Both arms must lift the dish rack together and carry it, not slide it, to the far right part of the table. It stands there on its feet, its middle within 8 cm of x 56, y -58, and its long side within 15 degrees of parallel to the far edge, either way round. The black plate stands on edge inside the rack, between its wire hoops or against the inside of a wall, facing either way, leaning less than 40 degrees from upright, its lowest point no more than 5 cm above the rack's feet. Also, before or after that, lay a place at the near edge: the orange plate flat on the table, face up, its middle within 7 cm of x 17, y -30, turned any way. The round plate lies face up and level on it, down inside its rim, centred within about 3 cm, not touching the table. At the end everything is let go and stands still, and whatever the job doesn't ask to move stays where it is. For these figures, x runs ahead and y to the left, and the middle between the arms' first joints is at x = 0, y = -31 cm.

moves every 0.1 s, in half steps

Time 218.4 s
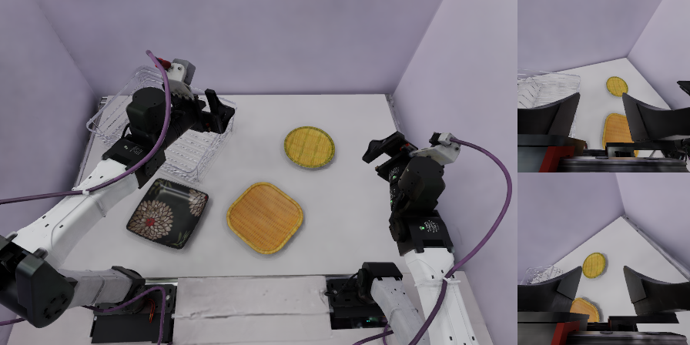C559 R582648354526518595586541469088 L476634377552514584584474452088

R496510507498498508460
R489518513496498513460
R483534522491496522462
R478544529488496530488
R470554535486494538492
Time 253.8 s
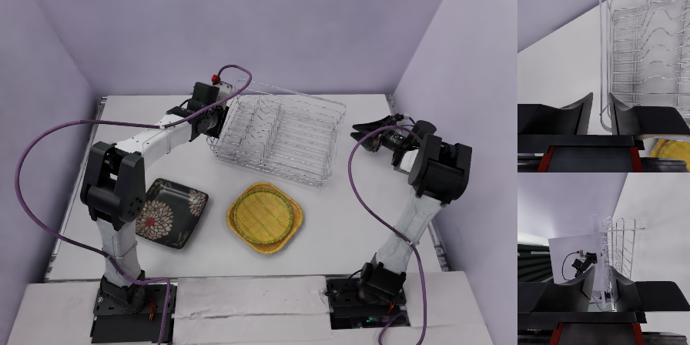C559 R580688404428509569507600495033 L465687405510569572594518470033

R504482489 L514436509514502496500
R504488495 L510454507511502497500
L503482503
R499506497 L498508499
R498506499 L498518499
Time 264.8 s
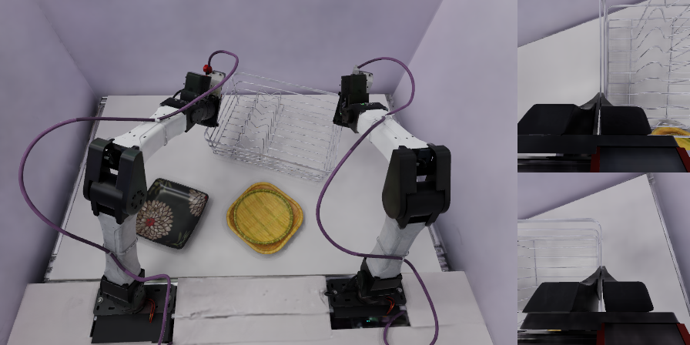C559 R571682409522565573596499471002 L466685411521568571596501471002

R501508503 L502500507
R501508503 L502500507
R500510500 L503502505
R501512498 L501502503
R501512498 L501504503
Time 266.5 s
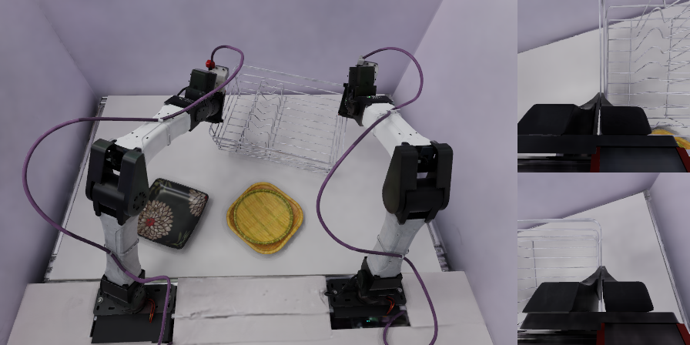C559 R575676416520561576597499475002 L471680412518564575597501475002

R562488543492480499499 L567478475494480500499
R560494548492476499499 L569498474491476501499
R557508552490472499498 L570524470487472502499
R559524552487472500498 L573536468485470502499
R557534552487470500498 L573546467485470502499
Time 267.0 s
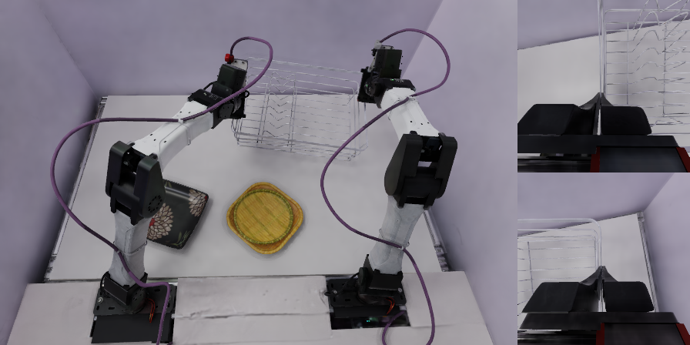C559 R589673428512561578599497487002 L486674410510562578599500487002

R553536552491470503498 L573546467487470502499
R548542549492472504498 L571550468489472503499
R542546547494472505498 L566554470491472503499
R530550537495476503498 L553560471492476504499
R520552529494478505498 L542562473492478504499
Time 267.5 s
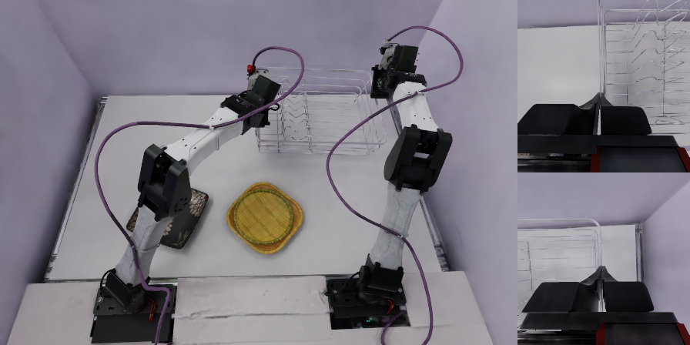C559 R600680438502564577600497500002 L500682407501564577600499500002

R506550514496484505498 L522560478494484505499
R496546507498488506498 L507554483496488505499
R491538501501492504498 L497548489498490506499
R489538503501492504498 L494550492498492506499
R489534501501492504498 L494548492498492506499
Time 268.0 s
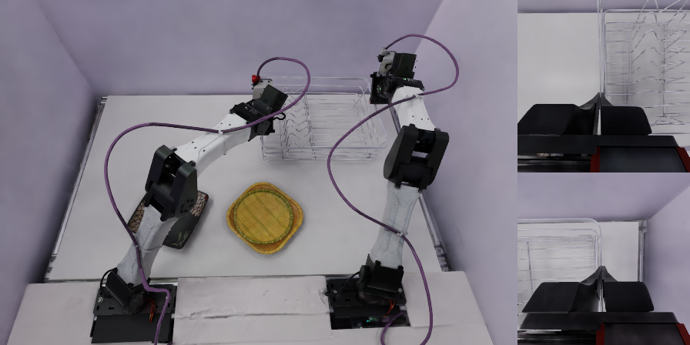C559 R601688439500565576600496503002 L503688405499566575600499502002

R491526503503492505498 L495544494500492506499
R489522503503492505498 L494538492500492506499
R489518503503494505498 L494534492500492506499
R489514503503494505498 L494530492500492506499
R489512501503494505498 L494526492500492506499
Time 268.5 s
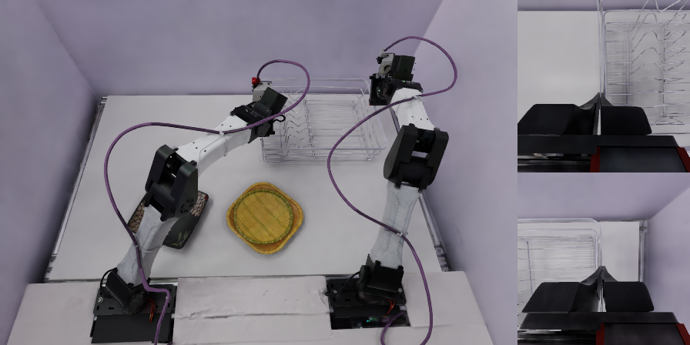C559 R601689439500565576600496503002 L503690406499566575600499503002

R489512501500494506498 L494526492500492506499
R488512498500494506498 L492524491498492506499
R488510498500496506530 L492522493498494506530
R489510496499496508530 L492518493498496506530
R491508495498498508525 L492522491494500506525
